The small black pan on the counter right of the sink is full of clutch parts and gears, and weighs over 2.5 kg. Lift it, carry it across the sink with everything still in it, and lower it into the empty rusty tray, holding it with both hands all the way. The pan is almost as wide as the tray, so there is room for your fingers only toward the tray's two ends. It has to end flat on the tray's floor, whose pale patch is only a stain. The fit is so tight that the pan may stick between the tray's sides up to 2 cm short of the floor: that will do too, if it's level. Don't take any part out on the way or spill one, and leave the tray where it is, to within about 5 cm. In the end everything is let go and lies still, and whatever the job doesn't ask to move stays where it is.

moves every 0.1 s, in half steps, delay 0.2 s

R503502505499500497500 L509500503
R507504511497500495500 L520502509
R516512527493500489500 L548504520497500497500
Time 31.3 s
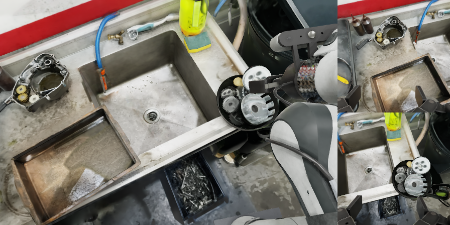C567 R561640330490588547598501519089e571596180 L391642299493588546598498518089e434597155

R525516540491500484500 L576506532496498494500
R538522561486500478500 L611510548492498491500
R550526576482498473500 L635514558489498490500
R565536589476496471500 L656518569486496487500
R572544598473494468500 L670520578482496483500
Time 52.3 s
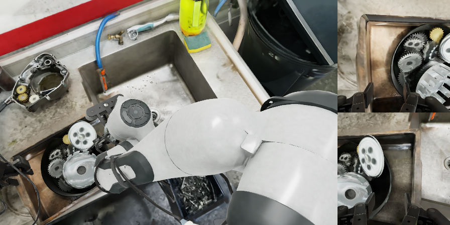C567 R449717319465592514579522557053e538578264 L385715287522597505582478554054e421570214

R503500503
R503502505
R501502504 L501504496
L501504496
L501504496
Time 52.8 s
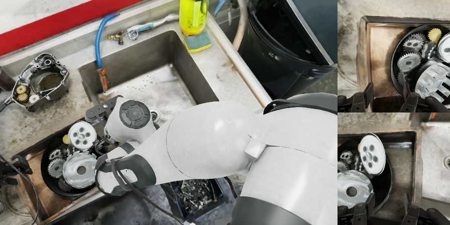C567 R450716319465593514579521558053e538578263 L385714287522597505582478553054e422570212

hold
hold
hold
hold
hold
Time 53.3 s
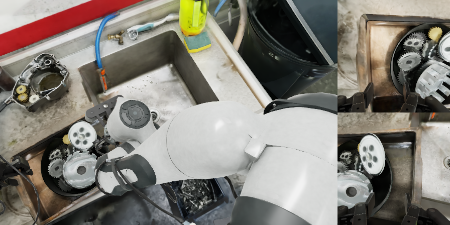C567 R450716319465593514579521558053e538578263 L385715286522597505582478553054e422570213

hold
hold
hold
hold
hold
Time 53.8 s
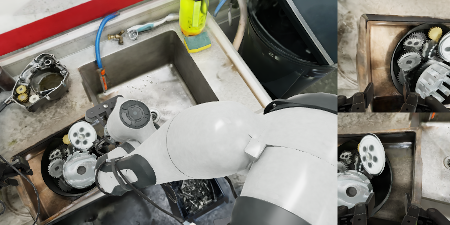C567 R450716319465593514579521558053e538578263 L385715286522597505582478553054e422570213

hold
hold
hold
hold
hold
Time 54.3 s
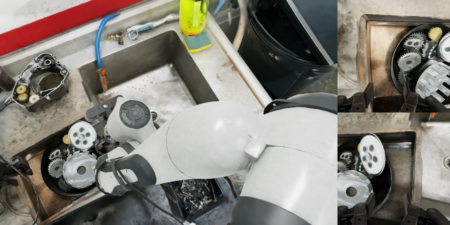C567 R450716319465593514579521558053e538578263 L385715287522597505582479553054e422570213

done
